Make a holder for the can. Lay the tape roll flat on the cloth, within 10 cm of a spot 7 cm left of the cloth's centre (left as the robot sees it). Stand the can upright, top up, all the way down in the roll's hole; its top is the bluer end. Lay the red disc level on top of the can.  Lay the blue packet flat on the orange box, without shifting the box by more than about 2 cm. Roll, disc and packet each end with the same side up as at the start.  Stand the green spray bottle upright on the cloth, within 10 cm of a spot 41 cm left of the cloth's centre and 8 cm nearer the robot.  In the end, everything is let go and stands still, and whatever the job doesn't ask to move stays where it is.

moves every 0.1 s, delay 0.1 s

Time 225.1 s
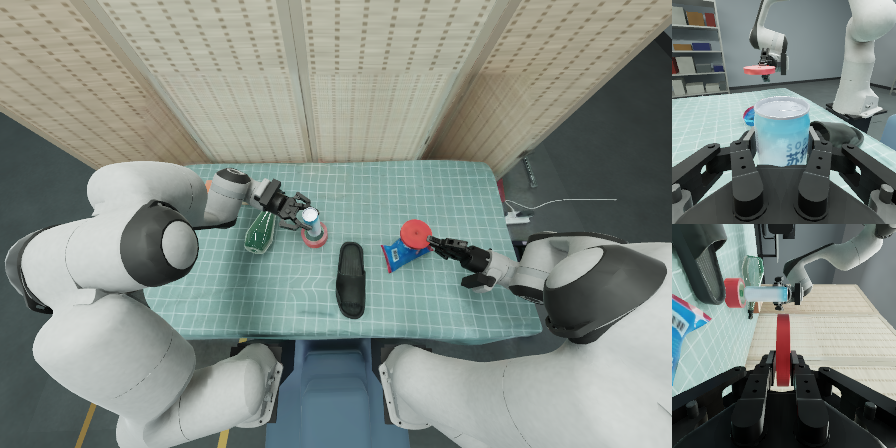C567 R570672304410500544500400500015e584567242 L480679324591516461460500408049e419580269

L500499498
L500499498
L500499498
hold
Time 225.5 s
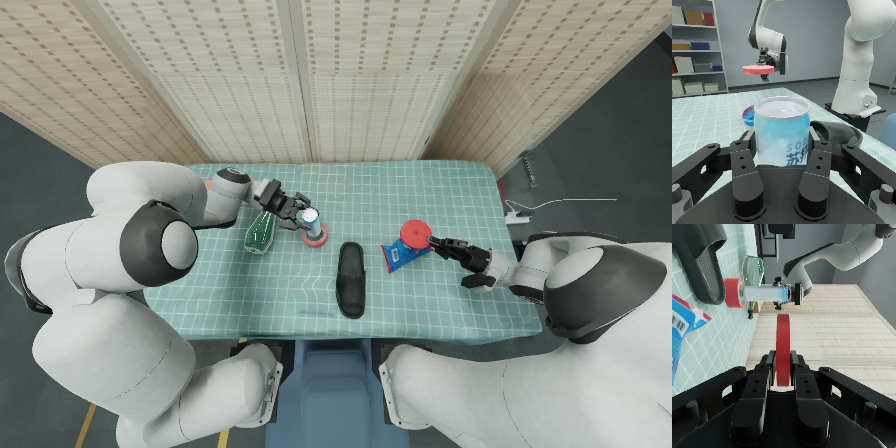C567 R570672304410500544500400500015e584567242 L480679323590516460460500409049e419580269

hold
L499506500
L498514500
L498521501
L498529503
L498535505
L498539506
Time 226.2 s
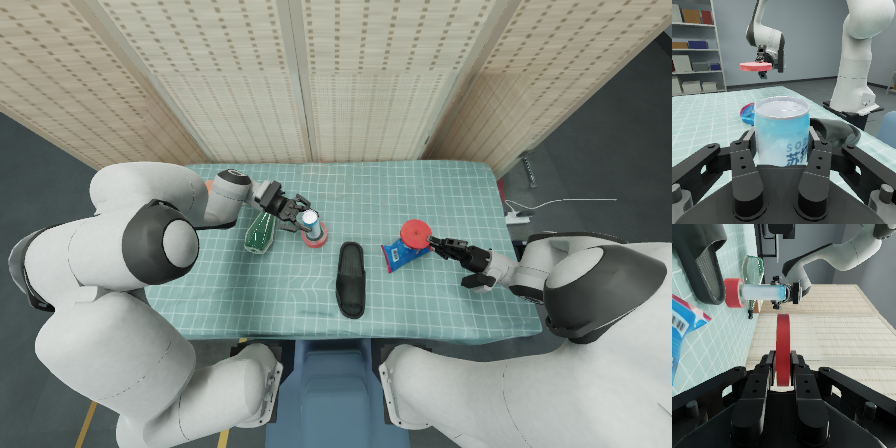C567 R570672304410500544500400500015e584567242 L479682322590516460459499409049e419582271

L499539506
L499538506
L501529503
L502521500
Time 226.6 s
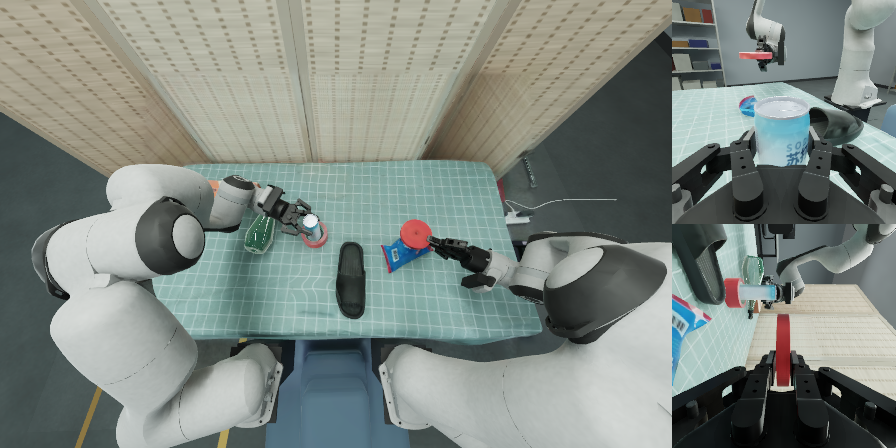C567 R570672304410500544500400500015e584567242 L479690322590515460459499409049e418586274

L502515500
L502511502
L502510502
L502510502
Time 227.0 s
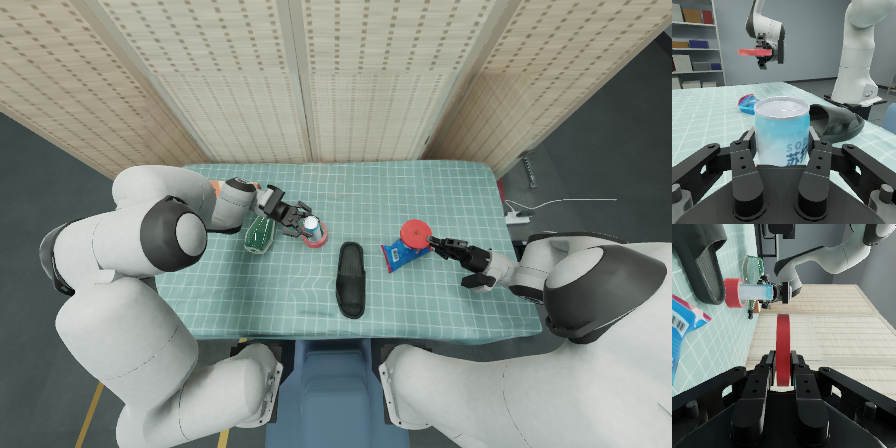C567 R570672304410500544500400500015e584567242 L479692322590515460459499409049e418587275

L502510502
L502510502
L502509502
L502507501
L501504501
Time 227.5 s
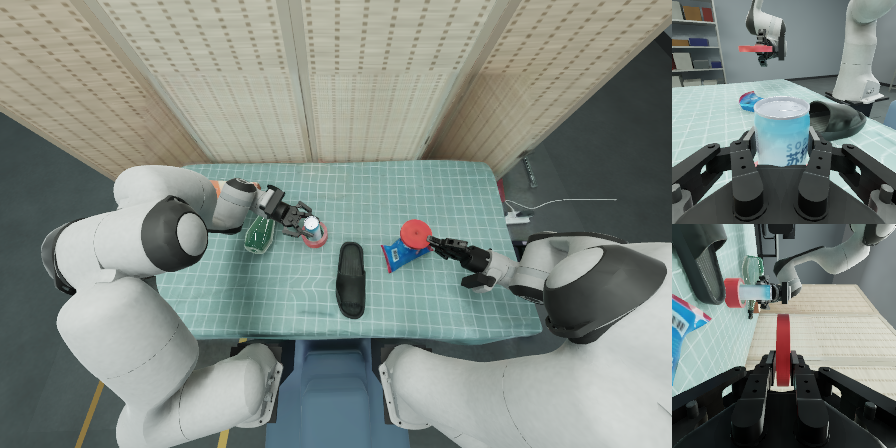C567 R570672304410500544500400500015e584567242 L480693322590516460460500409049e418588275

L500504501
L500504501
L500504501
L500503501
L500503501
L500503501
L500503501
L500503501
L500503501
L500503501
L500503501500499500532
L499503501500499500532
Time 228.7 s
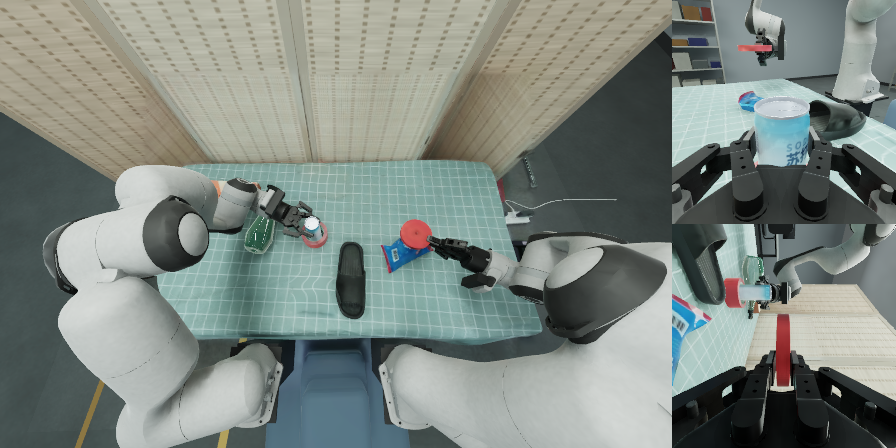C567 R570672304410500544500400500015e584567242 L480693322590517460459500409049e418588276

L499503501500499500532
L499501501500499500523
R487499503500497500490 L491493506500499500514
R475498506500495500490 L482486510
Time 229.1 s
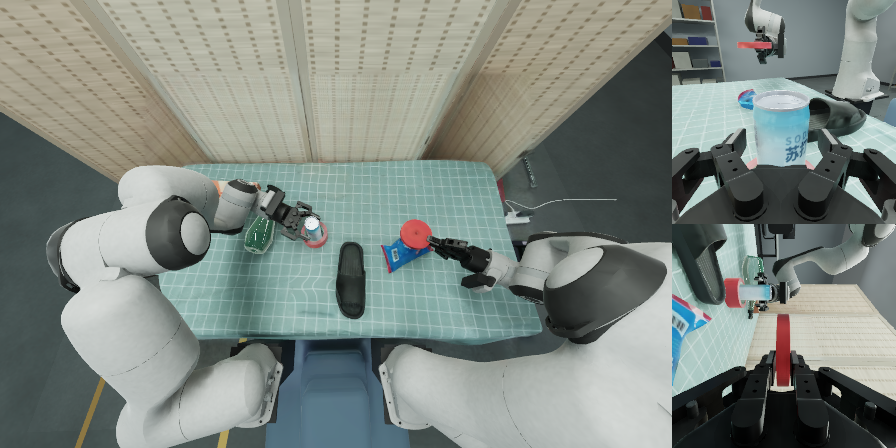C567 R570671304410500543500400500015e583567242 L479695322590517460460500409080e418589276

R452497512500491500490 L468477515
R433496517500488500490 L457469517
R418495520499486499490 L450467518504507502500
R412494520499485499490 L449469518508514506500
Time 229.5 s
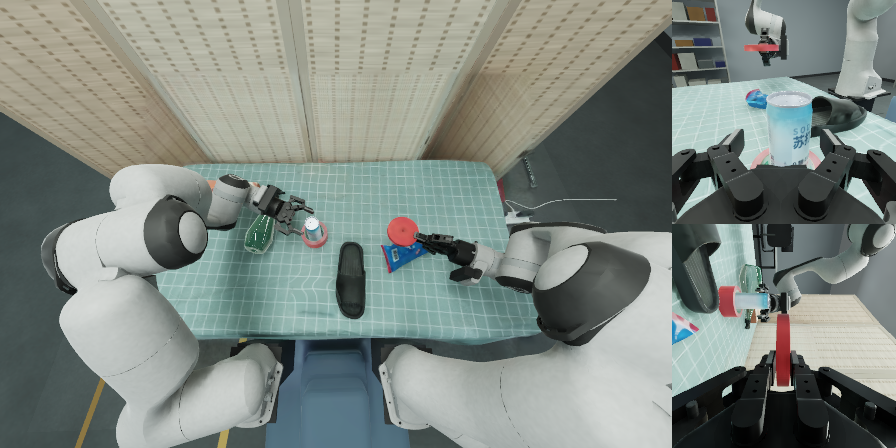C567 R554671308406499534501400499015e579566245 L470691328591518462460503408080e416589276

R411493520498485499490 L457475517513520510500
R414492519498485499490 L466481516517524512500
R416492520498485499490 L472486515520526513500
R418492522498485499490 L475490514521528513500
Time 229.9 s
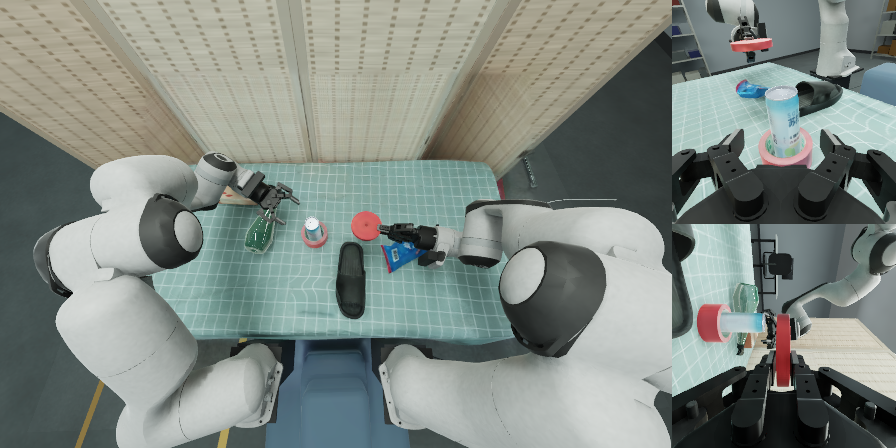C567 R526670314402499518500400499015e570566248 L458687335579536450443513419080e416589276

R420493525498485500490 L475491513522528513500
R420494526498485500490 L473491514522528513500
R425502526498485500490 L471492515522527513500
R430511526498486500490 L469492516523527514500
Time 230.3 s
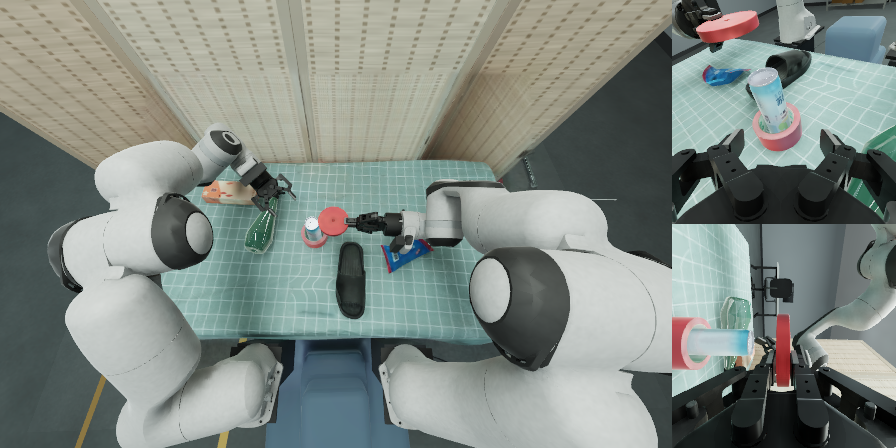C567 R500667319400501502499400498015e563567252 L452686340557557441421520443080e420588276

R449525523497490501490 L469492517524526514500
R466535521497493502490 L469491516524526514500
R484531517497497502490 L469489515524526515500
R495522514498499502490 L468489514524526515500
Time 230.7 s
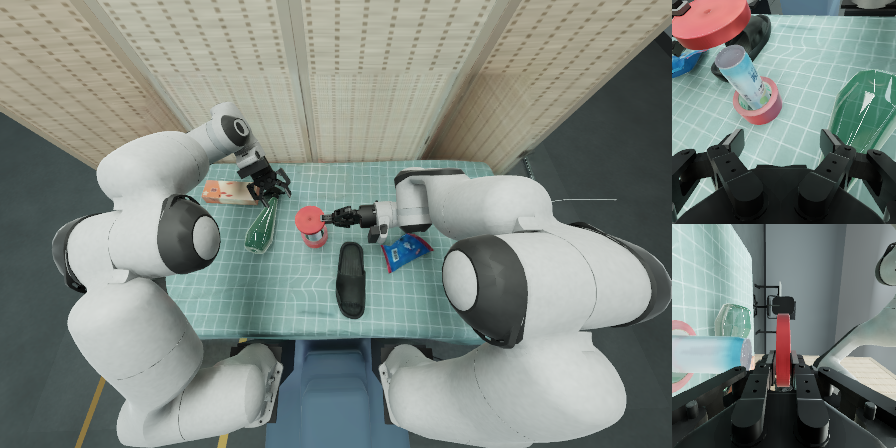C567 R487673322400501493499400500015e559571259 L445687347533577446406520471080e425585274

R499512511 L468490512524526515500
R499505509 L467491509524526514500
R499501508 L467502503523525514500
R499501508 L466513498522524514500
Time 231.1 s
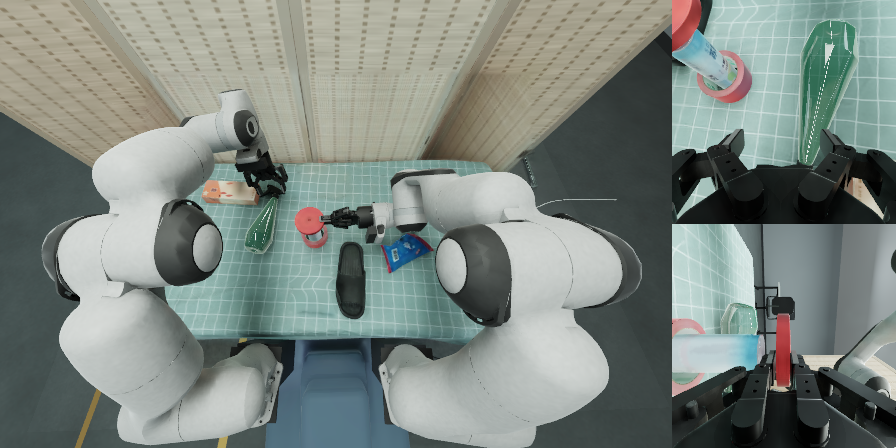C567 R487676323400501493499400500015e559575263 L438687356509592462401511501080e428580270

R499502506 L473523488516517511500
R499502504 L479529480510511507500
R499502501 L485520479505506504500
L488508482503503503500
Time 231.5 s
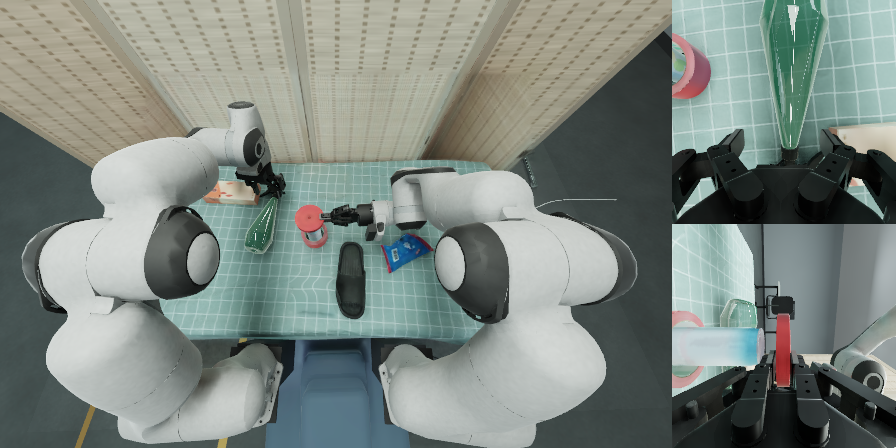C567 R487676325400501493499400500015e559575264 L433696355498596474401502516080e429577267

L490497487502502503500
R500498498 L491491491502501503500
R501497499 L492489492502501503500
R501497499 L492490491
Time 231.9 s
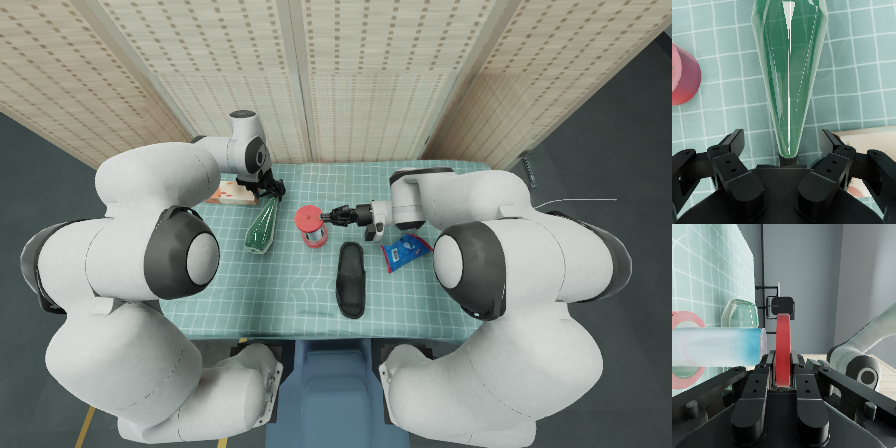C567 R486677325400501493499400500015e559576265 L433698354497597474402501518080e429576266

R501497499 L493491491
R501498499 L495495492
R501498499 L497498495
L499501498
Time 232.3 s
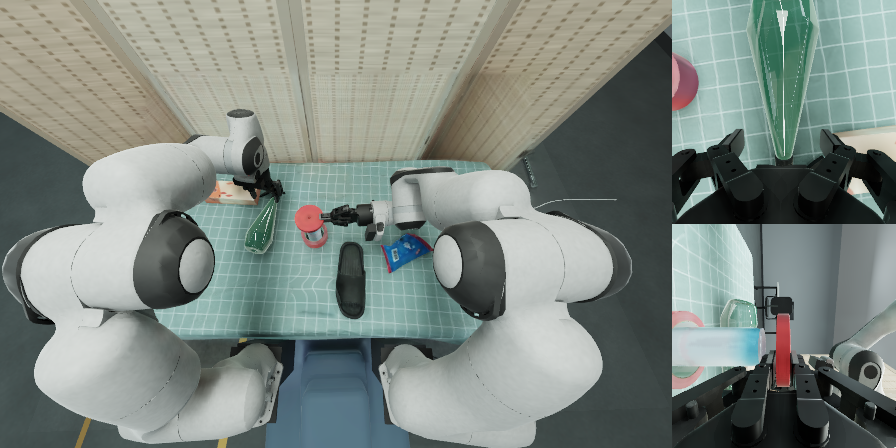C567 R486676325400500493500400500015e559576265 L431695352495597476402499519080e429574264

L500503500
L500503502
L500502503
L500502503
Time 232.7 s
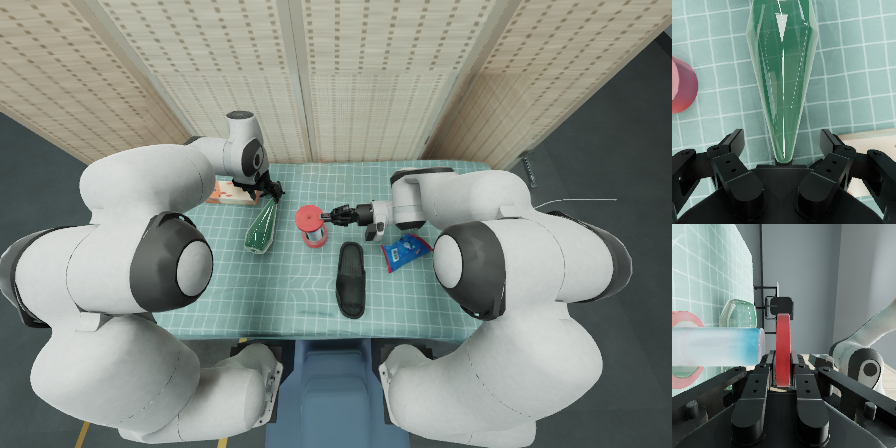C567 R486676325400500493500400500015e559576265 L431695351495597476402499519080e429573263

L500502503
L500502503
L500502503
L501502503
L501502503
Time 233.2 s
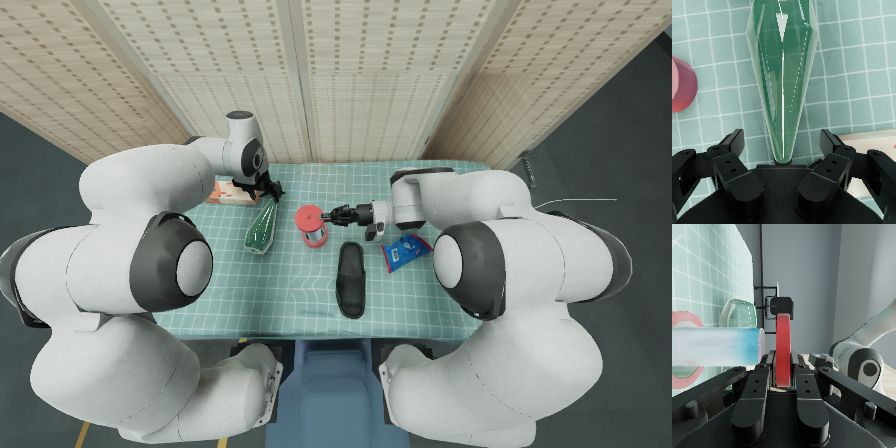C567 R486676325400500493500400500015e559576265 L431695351495597476402499518080e429573263

L501501503
L501501503
L501500503
L501500502
hold
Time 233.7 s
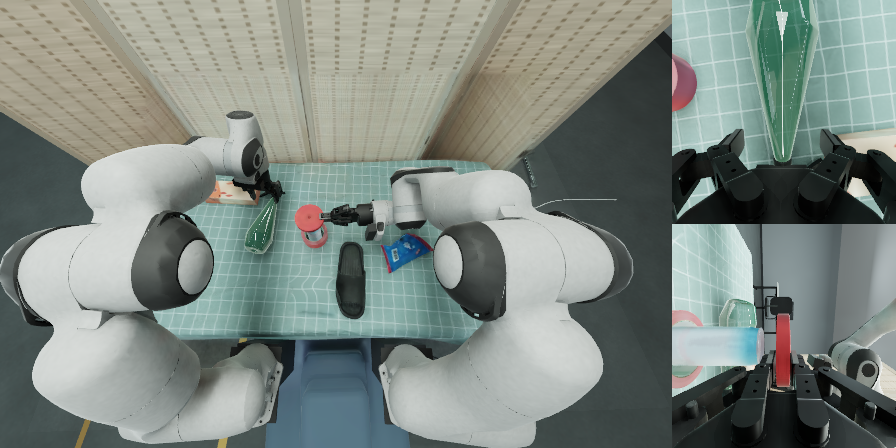C567 R486676325400500493500400500015e559576265 L431696352495597476402499518080e429574264

R500501498
R500501498
R500501498
hold
R500506495 L497510497499499499500
R500512493 L495520495
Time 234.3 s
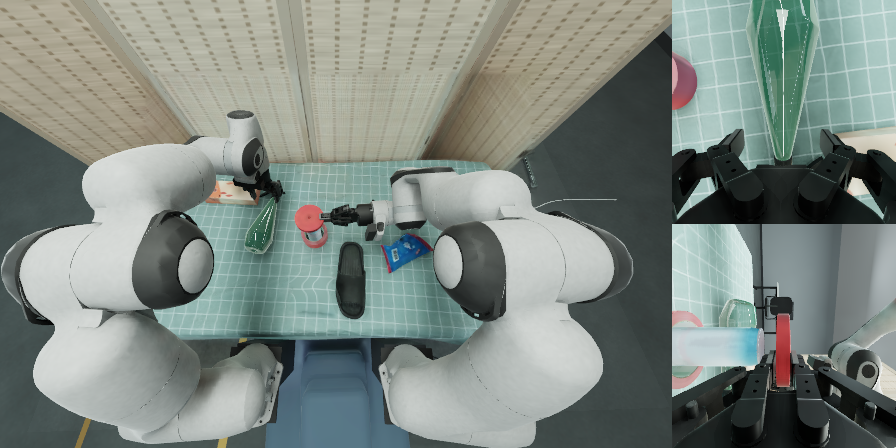C567 R486676325400500493500400500015e559576265 L431696352495597476402499518080e429575264

R500516496 L495530492
R500519500 L496537490
R500517502 L497538489
R500514502 L498537488
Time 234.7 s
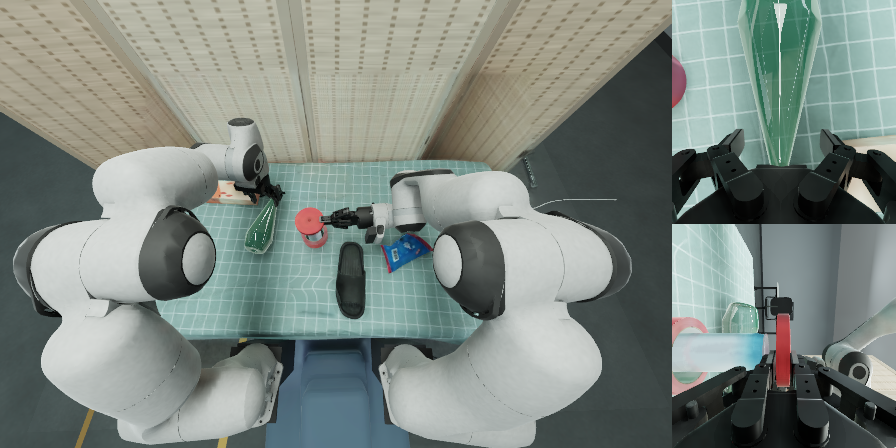C567 R487678323400500493500400501015e559576265 L429705351496597474401500517080e428577267

R499512503 L498533488
R499510504 L498531488
R499509504 L500521490
R499509504 L502511491
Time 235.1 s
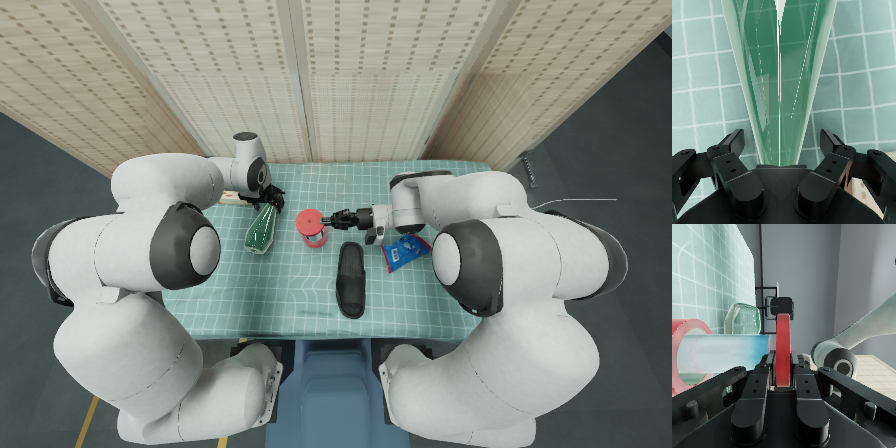C567 R487679323400500493500400501015e559577266 L429715348496596474402501517080e428580270

R499509504 L502503494
R499508504 L502499495
R499507505 L501498496
R499505505 L500498496
